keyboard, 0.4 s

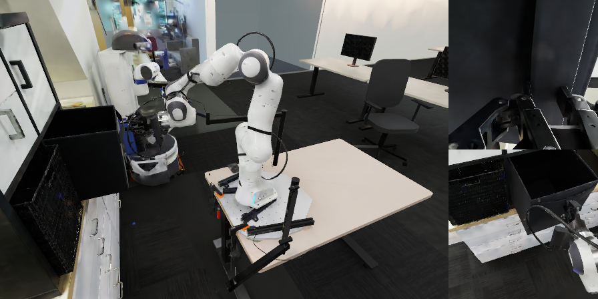R -479 494 1005, -99 8 -15, -8 -100 -1, 33. Camera 791, 0 53 85, 100 0 0

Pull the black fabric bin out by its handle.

> d1 f2 w1 z29
